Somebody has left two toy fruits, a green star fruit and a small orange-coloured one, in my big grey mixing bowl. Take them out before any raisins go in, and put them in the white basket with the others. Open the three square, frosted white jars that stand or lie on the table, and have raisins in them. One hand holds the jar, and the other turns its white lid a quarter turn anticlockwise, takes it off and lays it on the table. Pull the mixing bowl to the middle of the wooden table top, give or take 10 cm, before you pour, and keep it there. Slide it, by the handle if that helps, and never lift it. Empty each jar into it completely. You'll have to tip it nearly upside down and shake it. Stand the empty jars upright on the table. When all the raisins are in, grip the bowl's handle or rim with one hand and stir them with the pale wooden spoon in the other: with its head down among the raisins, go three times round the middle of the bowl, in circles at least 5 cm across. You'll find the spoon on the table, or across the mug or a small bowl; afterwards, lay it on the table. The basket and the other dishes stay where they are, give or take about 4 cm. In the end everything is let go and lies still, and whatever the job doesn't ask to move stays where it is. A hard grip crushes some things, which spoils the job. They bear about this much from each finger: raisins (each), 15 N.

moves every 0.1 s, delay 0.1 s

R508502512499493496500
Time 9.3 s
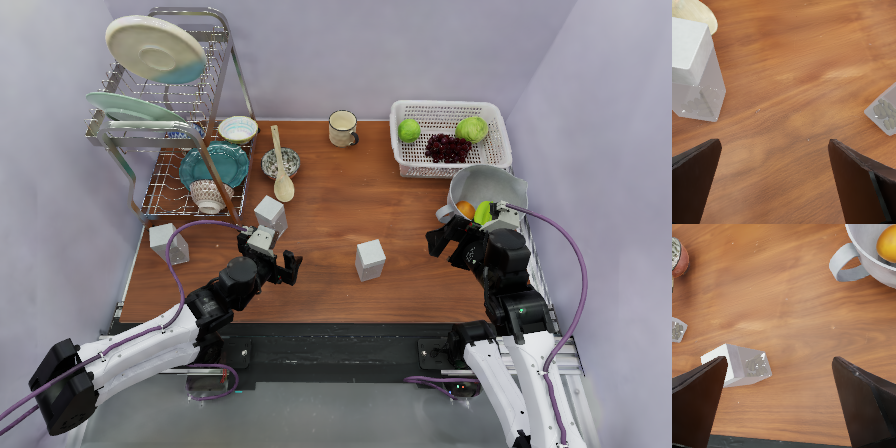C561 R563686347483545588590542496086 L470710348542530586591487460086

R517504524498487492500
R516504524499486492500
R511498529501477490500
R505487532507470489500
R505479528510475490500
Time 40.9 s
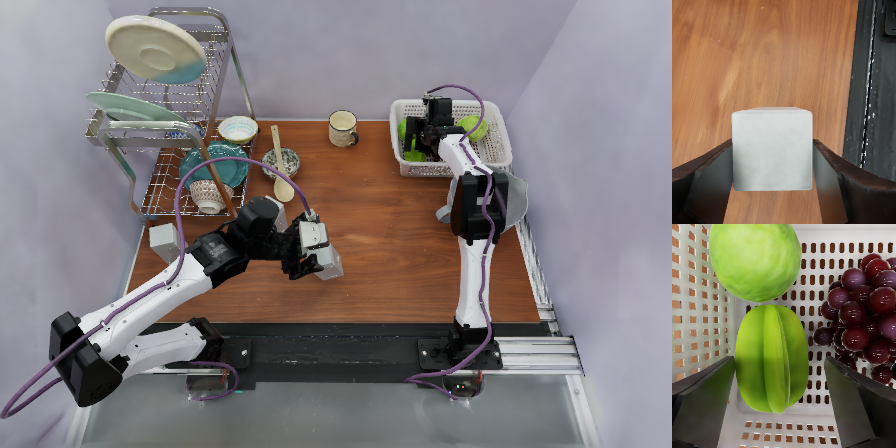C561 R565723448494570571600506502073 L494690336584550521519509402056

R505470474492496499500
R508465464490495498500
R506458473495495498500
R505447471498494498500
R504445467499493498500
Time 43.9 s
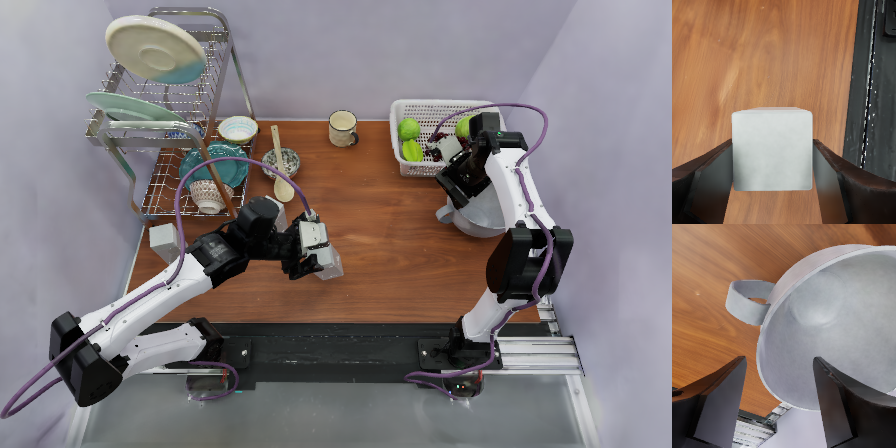C561 R582701382494596527573486567055 L494690336584550521519509402056

R506499474493493496500
R506499475493494496500
R505498475494495496500
R505498475494495496500
R505498476494495496500
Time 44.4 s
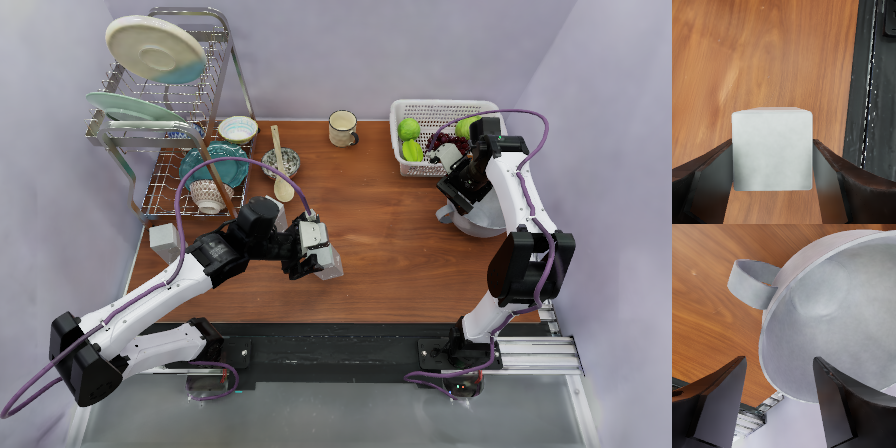C561 R584702378496597524568485572055 L494690336584550521519509402056

R504497480495496497500
R503497483495497498500
R502497484495499498500
R502496484495499499500
R501496484495499499500
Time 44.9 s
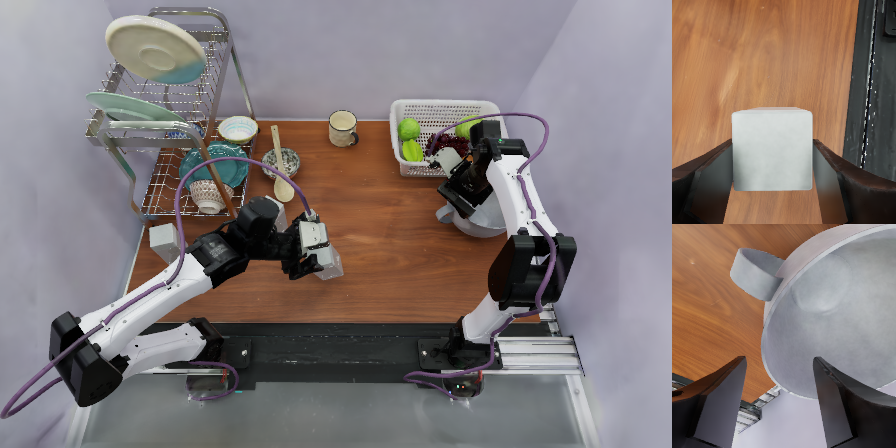C561 R585702377497597523565485574055 L494690336584550521519509402056

R501496486496499499500
R501497490497500499500
R500499494
R500501497
hold
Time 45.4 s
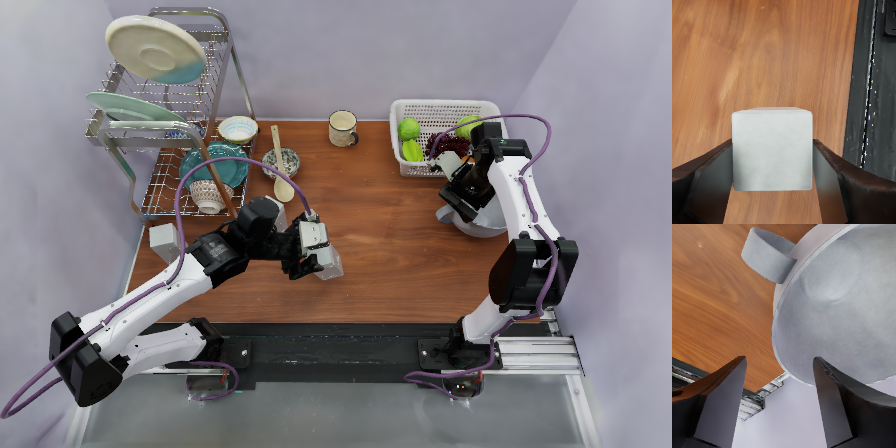C561 R585701373498598519565487575055 L494690336584550521519509402056

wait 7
R499500502
R499500502
R499500502
R500500502
hold
hold
R499500502
hold
R499513503
R499527504
R499533503
R499531504
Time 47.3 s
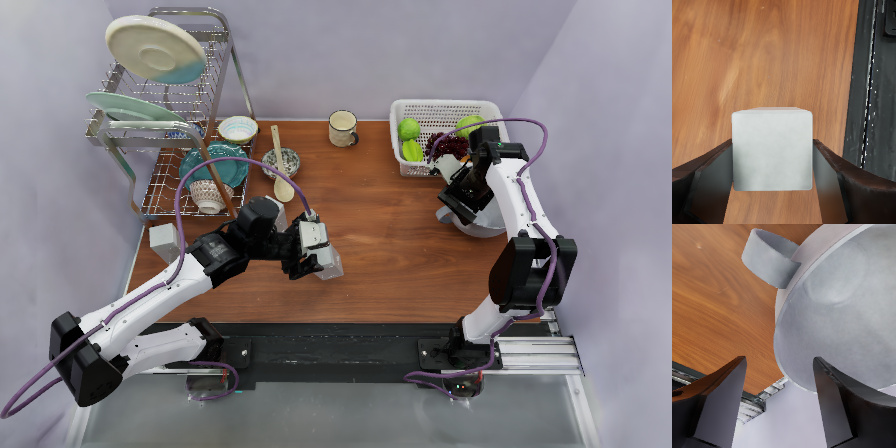C561 R585706372498598518565488575055 L494690336584550521519509402056

R499522507
R500519508
R499514506
R499509504
R499506503
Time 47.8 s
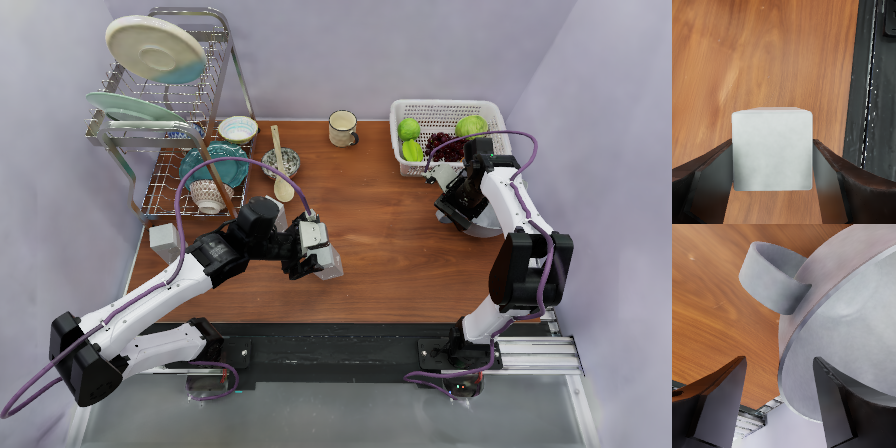C561 R585713373498598519565487575055 L494690336584550521519509402056

R499505501
R499505499498500500460
R499505499498500500460
R499505499498500500460
R499504499498500500483
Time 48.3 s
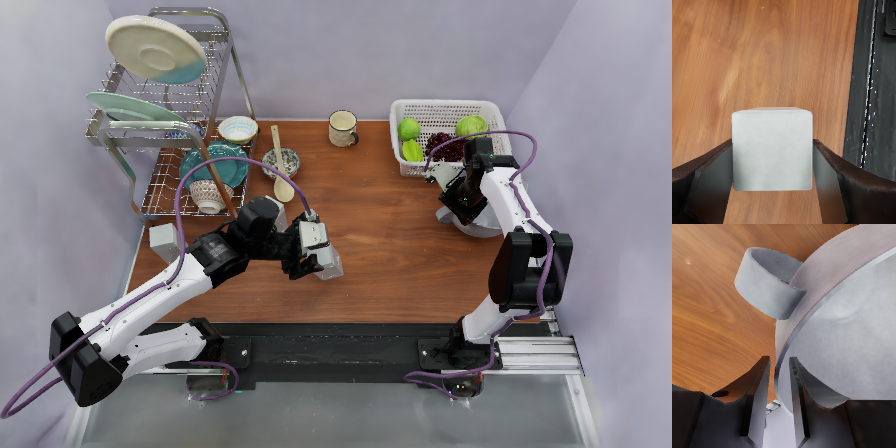C561 R585713374498598520565486575014 L494690336584550521519509402056

R500502499499500500489
R499502499
R499502499
R499501499
R484502495499498501497
R470502491499497501497
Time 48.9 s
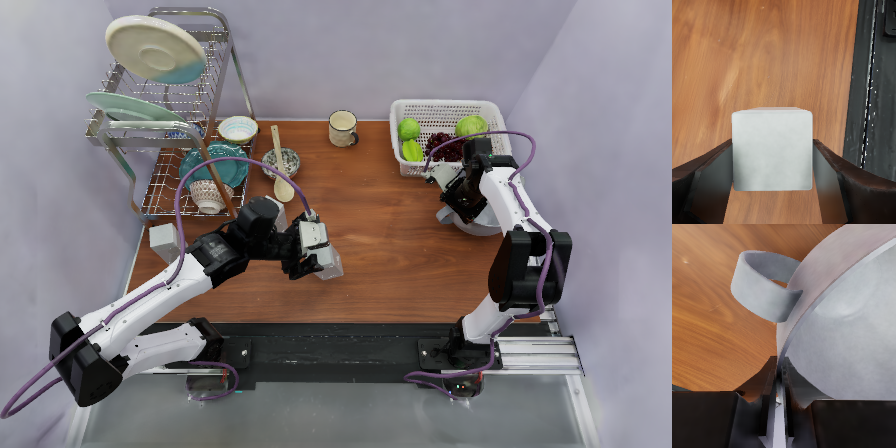C561 R586714374500598519566486574004 L494690336584550521519509402056

R457502488499497501497
R458501487499497504497
R455500485499497505497
R455500485498499506497
R449500484498498506497
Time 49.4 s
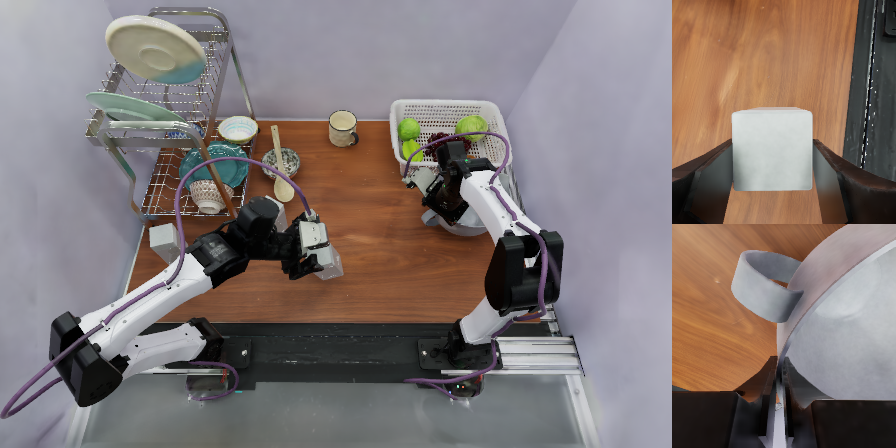C561 R574714372503598520561482577004 L494690336584550521519509402056

R456500485498499506497
R456500486498499506497
R456500487497500506497
R450500488497499505497
R456500490497499505497
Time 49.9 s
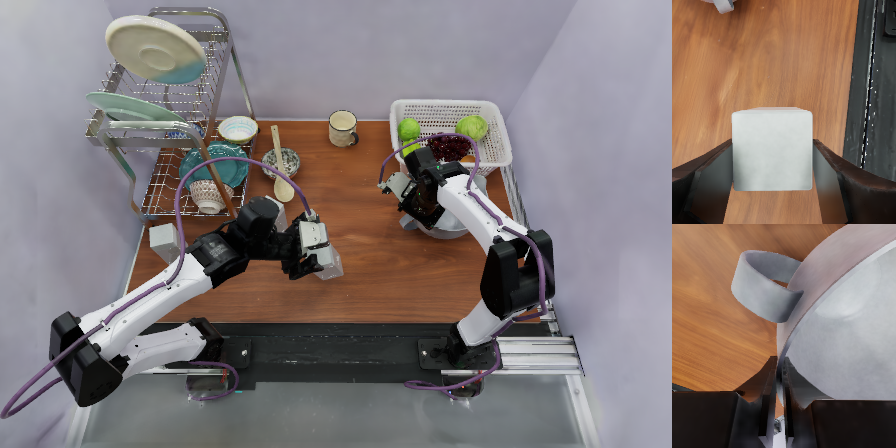C561 R559714369502598521558482579004 L494690336584550521519509402056

R455499492497499505497
R453499493497499506497
R446499494497498506497
R452499494497498507497
R452499496497499507497
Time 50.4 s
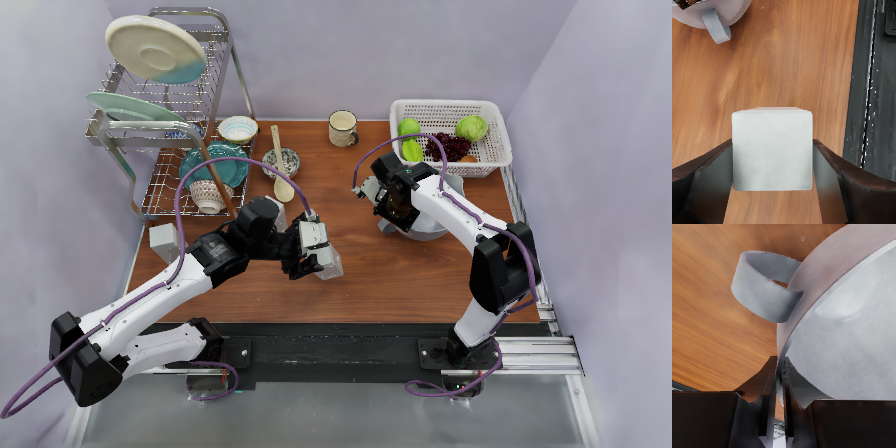C561 R544714367502598522555481581004 L494690336584550521519509402056

R451499497497499507497
R444499498497498507497
R450499498497498507497
R450499499497498508497
R450499500497498507497
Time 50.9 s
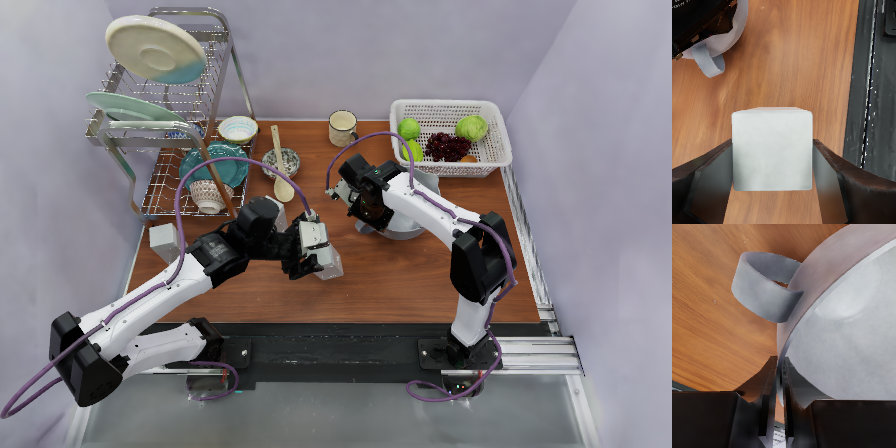C561 R529714367502598521553481583004 L494690336584550521519509402056

R444498502497497507497
R450499500497497507497
R450499501497497507497
R451499502497498506497
R446498504497497506497
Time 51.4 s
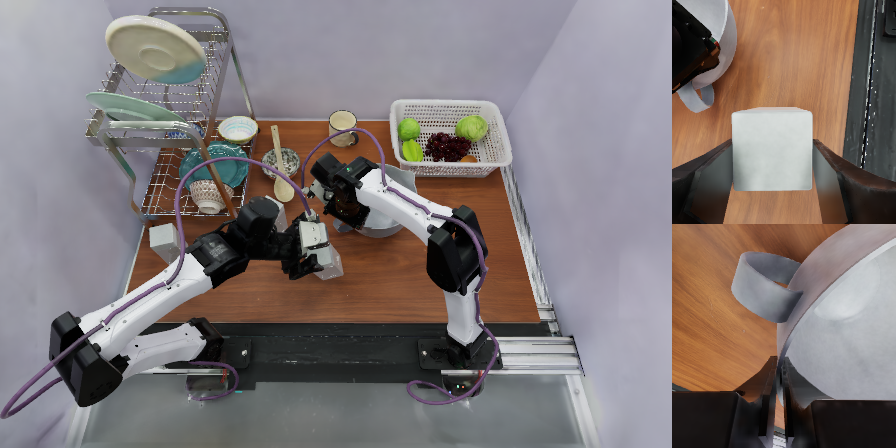C561 R514714368500598521551482584004 L494690336584550521519509402056

R453499502498497506497
R463499500497497505497
R472499499497498504497
R475499500497499504497
R475499500498498504497
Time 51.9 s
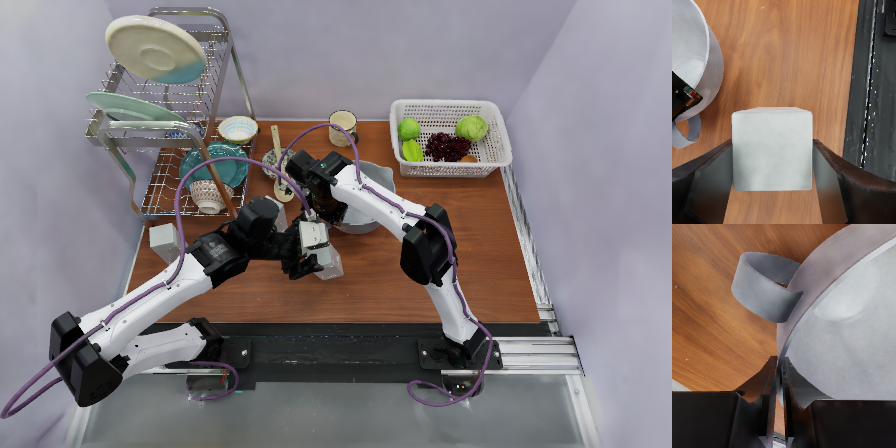C561 R501714370498598521549483586004 L494690336584550521519509402056

R480500499498498504497
R484500498498499504497
R488500498498499505540
R489500498498499505540
R490499499498499504535
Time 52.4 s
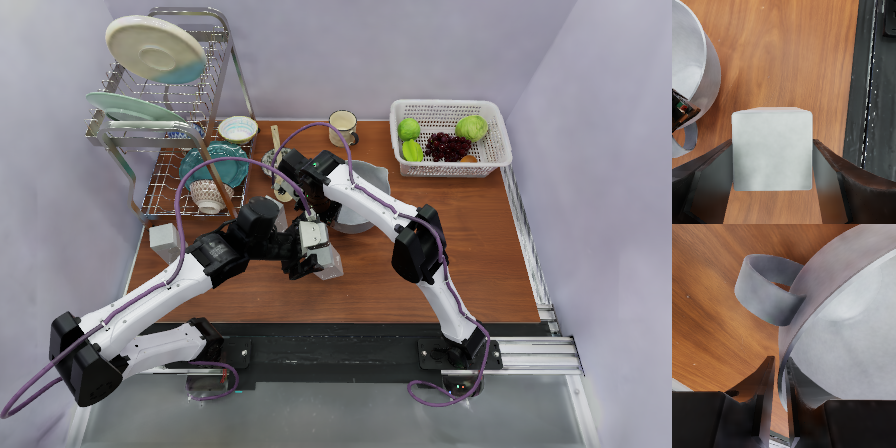C561 R497715370498598519548484586025 L494690336584550521519509402056

R493495501500499504505
R495493503501500503500
R497492503502500502500
R498492503
R500495502
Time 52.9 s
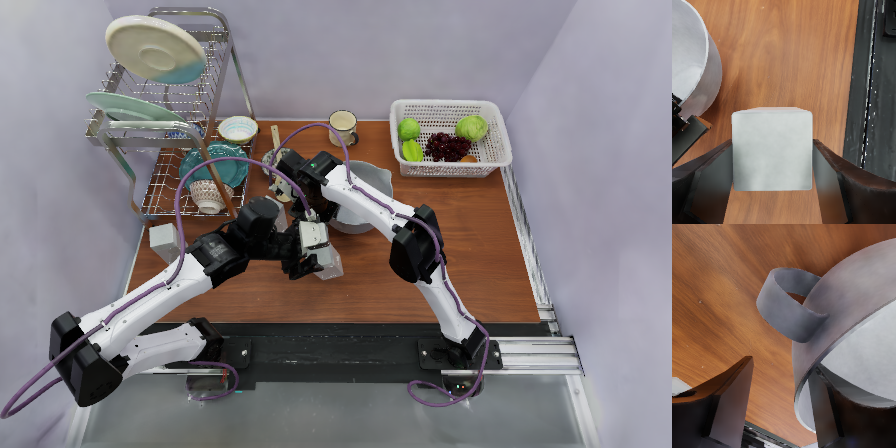C561 R495715370495598517548487587044 L494690336584550521519509402056

R499473503504500504500
R497449504507500509500
R499447503507495515500
R506457498505490518500
R515471491503486520500
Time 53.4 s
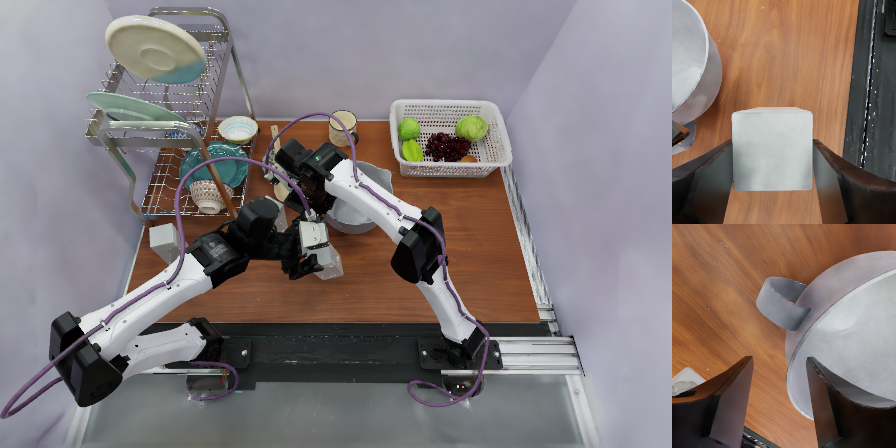C561 R492706371485596522548488587044 L494690336584550521519509402056

R515478495504484523500
R514482499506484526500
R511483499508483528500
R510483495509483529500
R509482492510483530500
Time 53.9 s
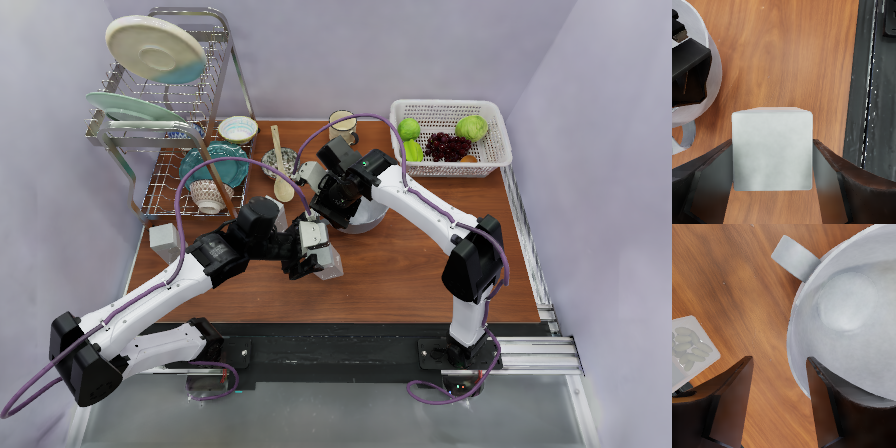C561 R502700366460590518537498593044 L494690336584550521519509402056

R508482490511483531500
R507484487511483531500
R504488485511482531500
R501491482511482530500
R497495480511480530500
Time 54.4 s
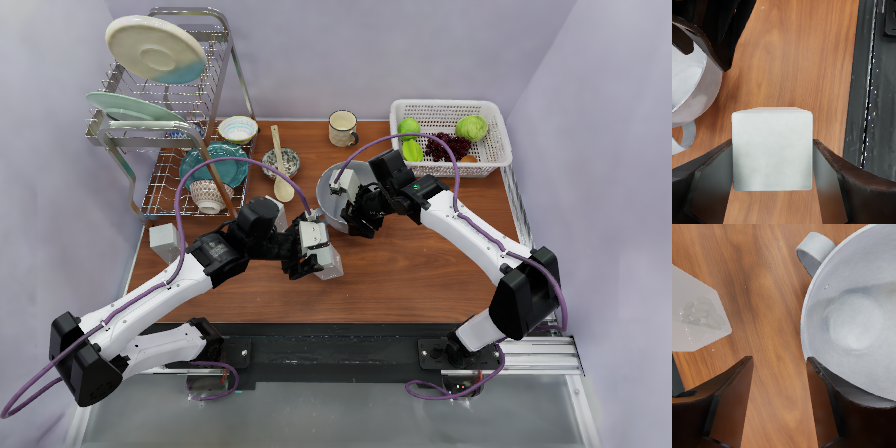C561 R510698360431571515523501597044 L494690336584550521519509402056

R495498478511480529500
R493501477511479529539
R492503476510478528539
R491504477510478527528
R491503479509480525500
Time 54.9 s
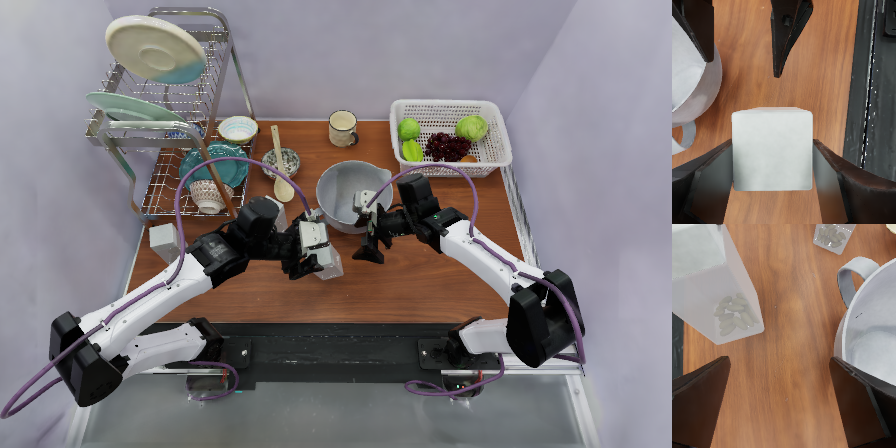C561 R511703351412547503504501600082 L494690336584550521519509402056

R492502481509483522500
R494498486508487516500
R495499489507489513500
R497502490505491511500
R499508489503492509500
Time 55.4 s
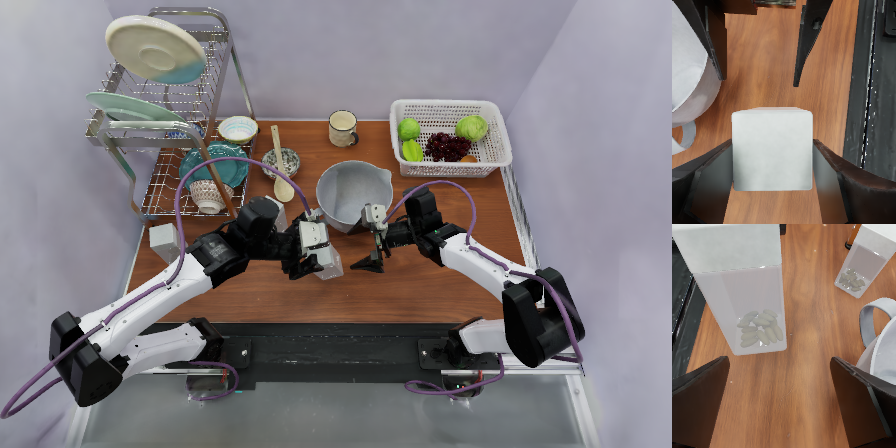C561 R508704346405529492489493599083 L494690336584550521519509402056

R500511488501492508500
R500509489500493508500
R501509489500493507500
R501509489500494507500
R502507491499495505500
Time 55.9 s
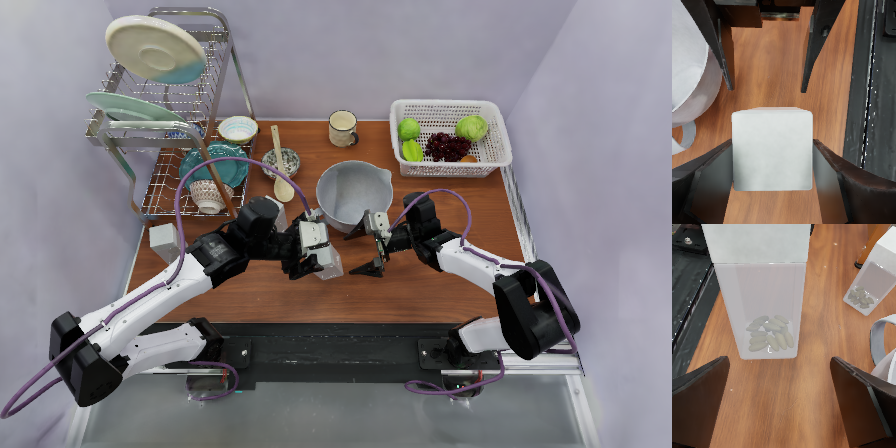C561 R507706343403521485483490598083 L494690336584550521519509402056

R503506493499497504500
R503504494498498502500
R504505494
R504507494497499500500
R504507494497499500500
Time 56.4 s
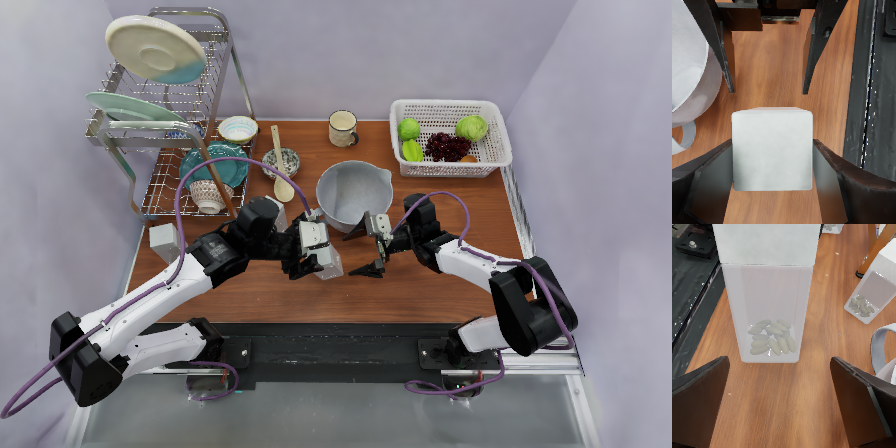C561 R507706343403518483481487597083 L494690336584550521519509402056

R504506495
R503504496
R501502498
hold
hold
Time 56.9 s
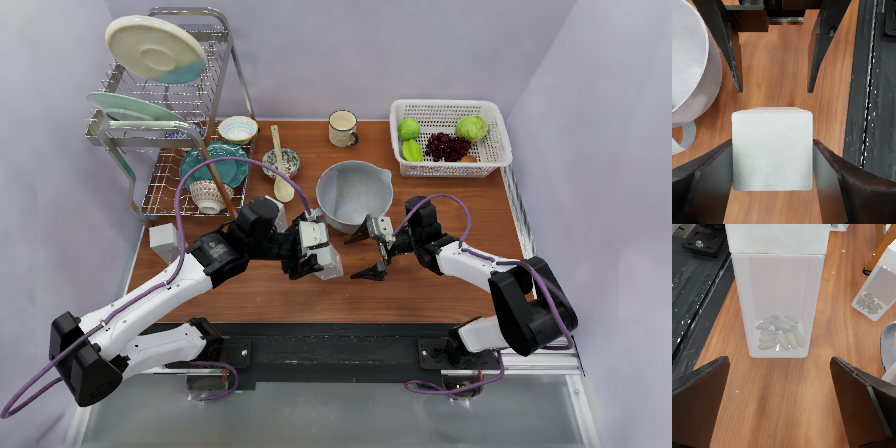C561 R508708341403518482480490597083 L494690336584550521519509402056

hold
R485503497
R471506495499500501500
R465507494
R467504499
R473498506503505502500
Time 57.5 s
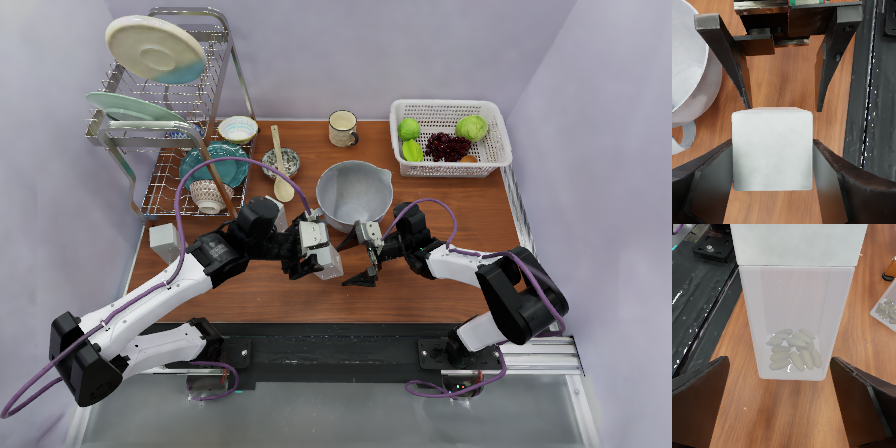C561 R501711337404517477476494597083 L494690336584550521519509402056

R477496508504506502500
R479497508503505502500
R484496507503505501500
R490495508503505501500
R493494509503505501500
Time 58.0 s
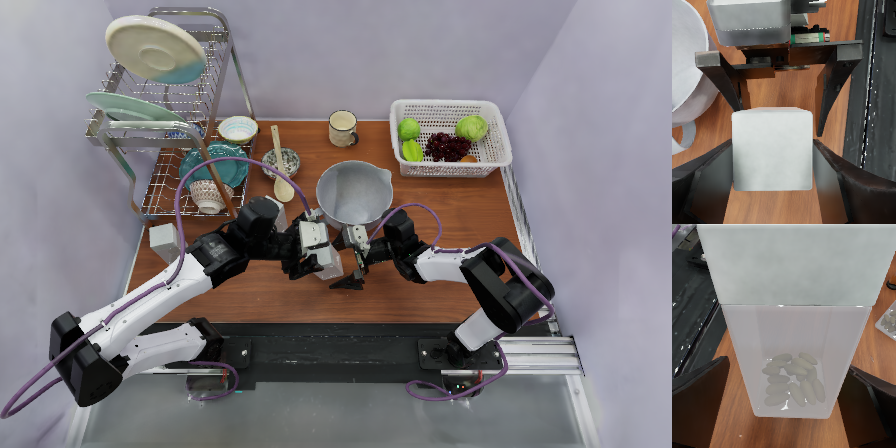C561 R495712336404516478477494597083 L494690336584550521519509402056

R495494509503504501500
R495495508503504501500
R495496507503503501500
R496496506503503501500
R497496505
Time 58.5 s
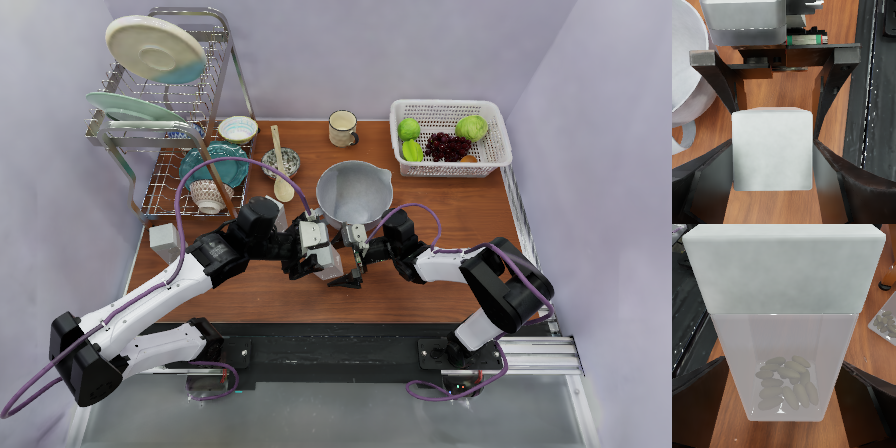C561 R494711337403516481479493598083 L494690336584550521519509402057

R498497504501501500460
R498498502501500500460
R499497501501500500460
R499497501501499500460
R499497501501499500460
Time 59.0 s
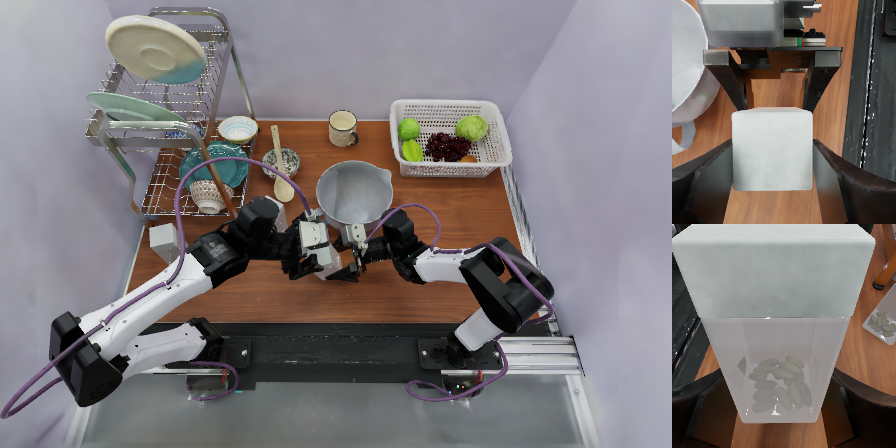C561 R494711338403516483481491598056 L494690336584550521519509402057

R499498501501500500460
R499497501502508502490 L500500501498492499490
R499497501504516503490 L500500501496484498490
R499497501506523505490 L500500502494477497490
R501497501507527505490 L500500503494472495490
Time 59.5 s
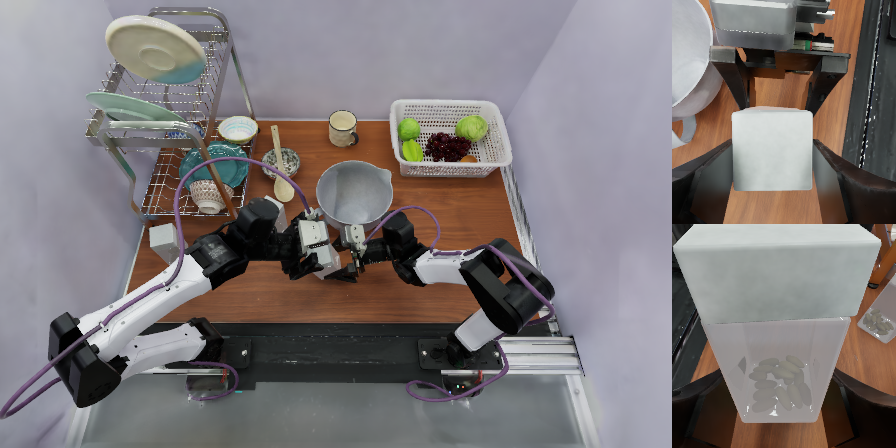C561 R493711338402516488487490599056 L494690335582551525525507403057

R502495506508530506490 L500499507493469494490
R503494509508531507490 L500497510493467493490
R504493510509531507490 L500496511493467492490
R505492509509531507490 L500496510494467492490
R506491508509531507490 L500495510494467491490
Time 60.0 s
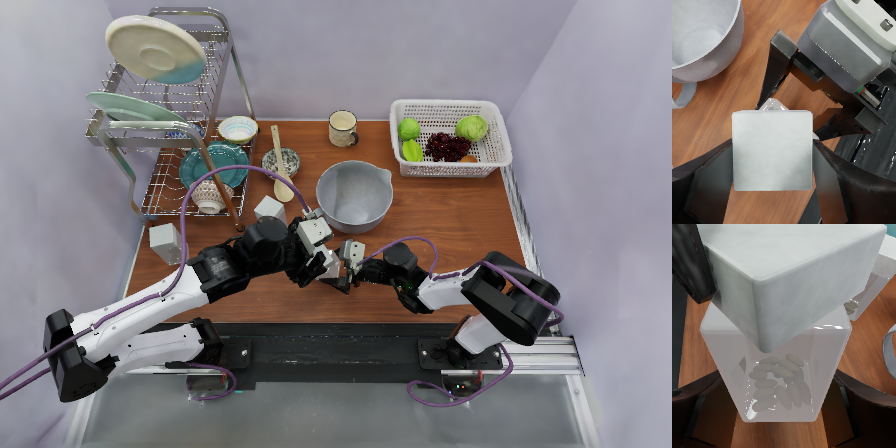C561 R492713338403514522519483597056 L493692335571553545554499416057

R506491507510531508490 L500495509494467491490
R507492507509528508490 L500495509494469492490
R507491506509526508490 L501495508494471492490
R508487505508517507490 L503490507497479492490
R507487503507510506490 L502488505499486493490
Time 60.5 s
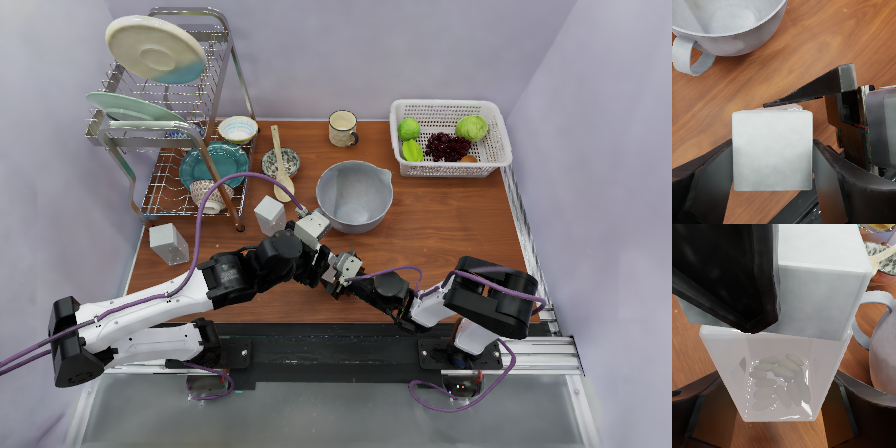C561 R493714340416508554551477583056 L492693336556555563578492438057

R506488501506504504490 L501483503500491494490
R505490500505502504490 L499480502500494496490
R504492498504500503490 L497479500500496498490
R503494497504499502490 L496480499500497499490
R503497496503498501490 L495483498
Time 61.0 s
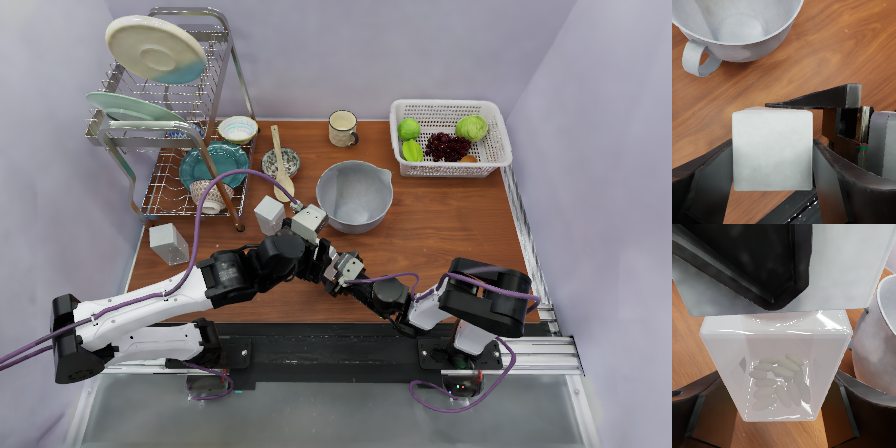C561 R493711341420502560558476578056 L493688337553552566582488444057

R503502496 L494486499
R503505497 L493486500500497500490
R503507498 L493485500500497500490
R503508500499500497490 L493483500501496499490
R503510501498501496490 L493483501501496499490
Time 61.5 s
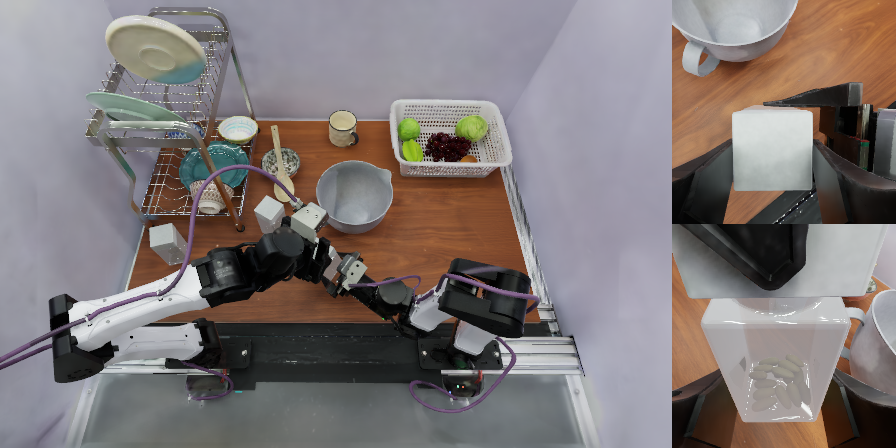C561 R493708340419497558557475578056 L493685336554553565581488443057

R504511501498502496490 L494485502501496498490
R504511502498502496490 L495485503502496498490
R504511503498502496490 L496485503502496497490
R499500503 L495490503502496498490
R496489502501500504490 L494494502501496499490
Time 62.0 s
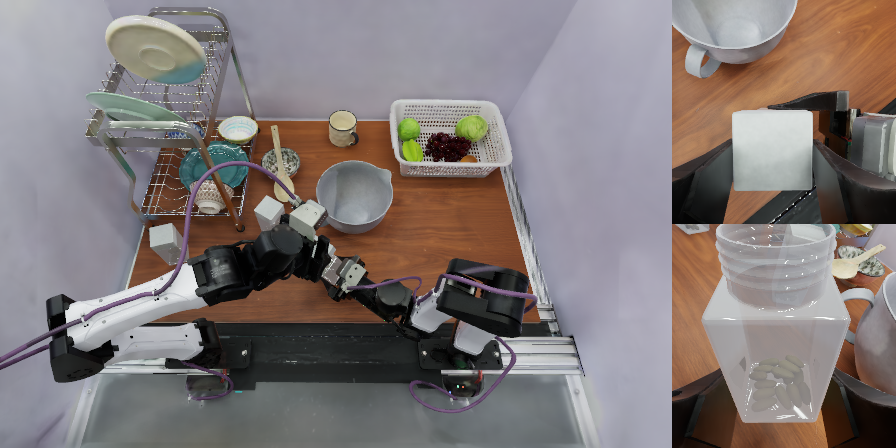C561 R495713339419505558555473579056 L492682335554553565581487443057

R495486501501500505490 L495495501501497500490
R495486502501500505490 L496497501
R495486502501500505490 L497501500
R496487502501500505490 L497504499
R496488501501500504490 L498504498
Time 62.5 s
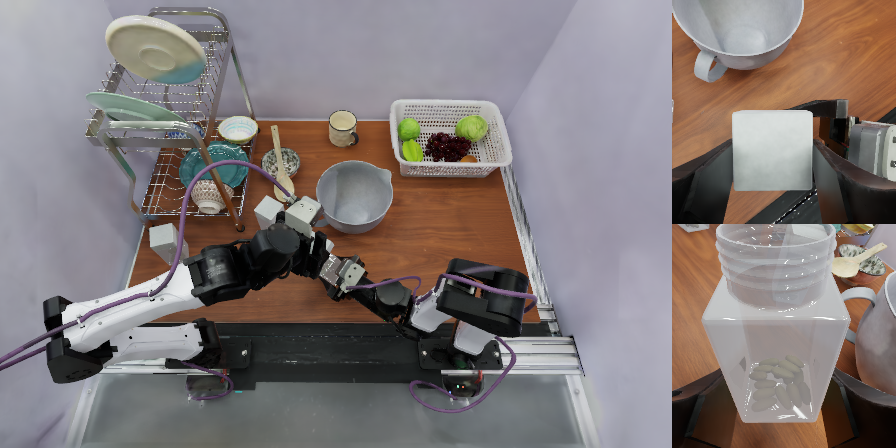C561 R495713339419505558555473579056 L491680336552551568583487446057

R498492500501500503490 L499503499
R498494500 L499502499
R499497500 L500501500
R500498501
hold
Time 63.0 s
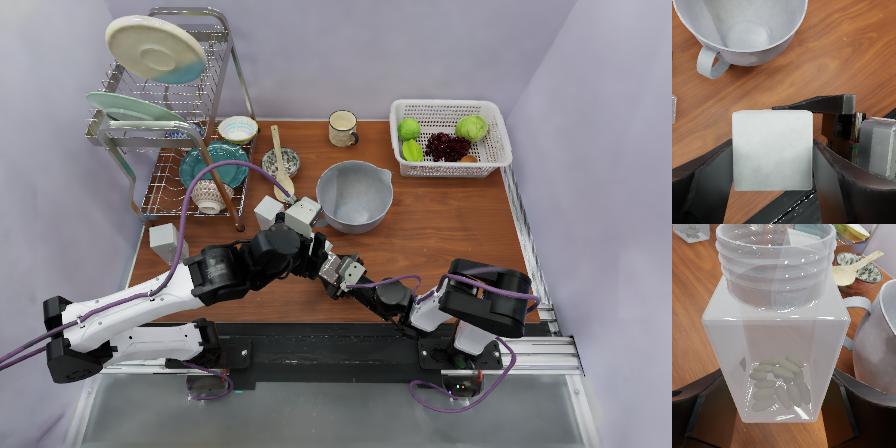C561 R494711340419502558556474579056 L491681336552552568583488446057

hold
hold
hold
hold
hold
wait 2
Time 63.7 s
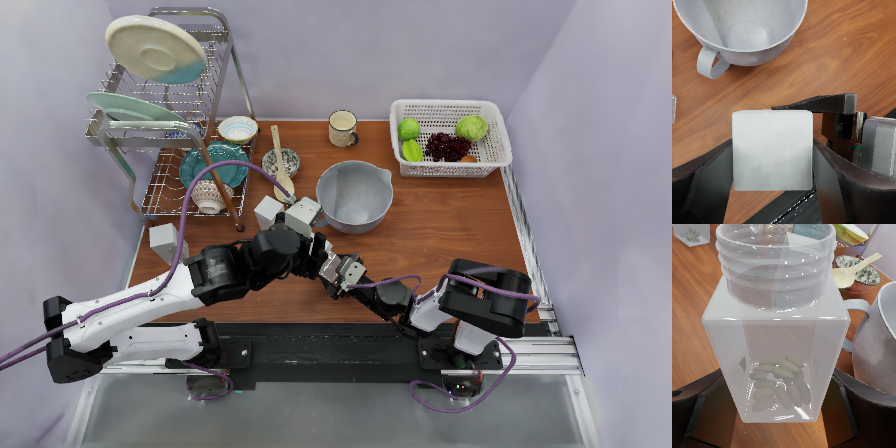C561 R494710340419501558556474579056 L491681336552552568583488446057

R501502503494495503490 L489501496498500501490
R502503507489489507490 L477502493497499501490
R503503511484485508490 L466505491496499502490
R502502508480482509490 L459509492495498503490
R499499500477480507490 L458519493494498506490
R498497495474479506490 L459528494493499509490
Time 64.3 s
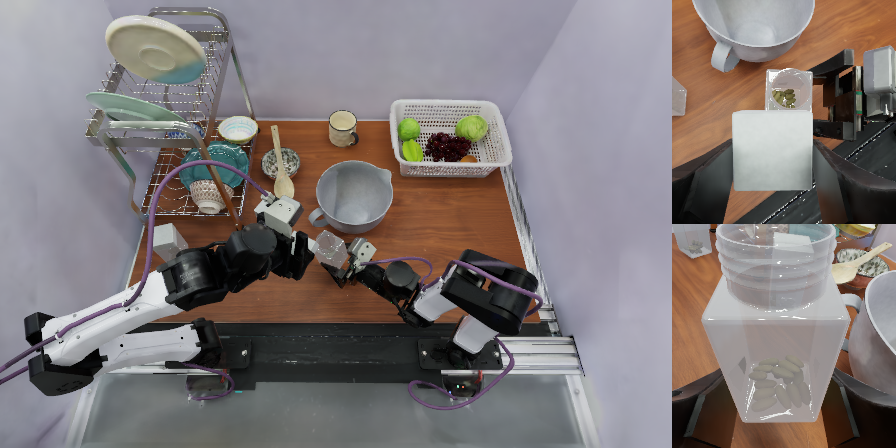C561 R497710347415501553553490584056 L482677335552550569584484448057

R500498494472481503490 L461533495493501510490
R503502493469482500490 L462533496493502510490
R506507492466485496490 L464533497494503509490
R508508492464486494490 L466533497495504509490
R510507491463489493490 L468534497495505508490
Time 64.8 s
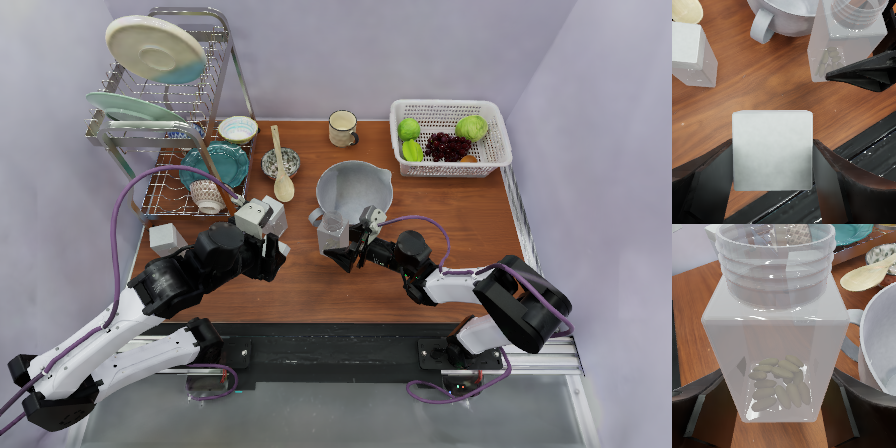C561 R498701351408504539539517590056 L466683335546556569587486453057

R511507491462491493490 L470534497495506508490
R513508490460493493490 L471533497496507507490
R514507489460494493490 L473534497496508506490
R515504490460496493490 L474534496496509506490
R515501490461497493490 L476532495496510505490
